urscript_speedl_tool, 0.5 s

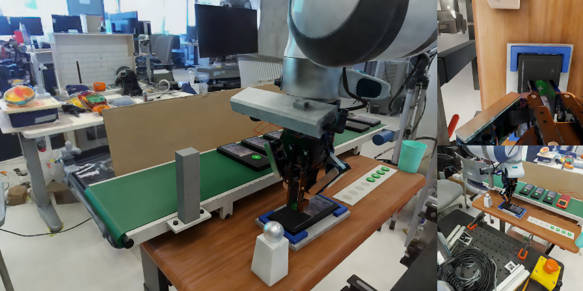R 129 245 388, -1 100 -1, -63 0 77, 16. Camera 295, 1 37 93, 100 -2 0

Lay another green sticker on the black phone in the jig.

speedl(in_tool([-0.004, 0.001, 0.033, 0.00, 0.00, 0.00]), a=5)
rq_move(239)
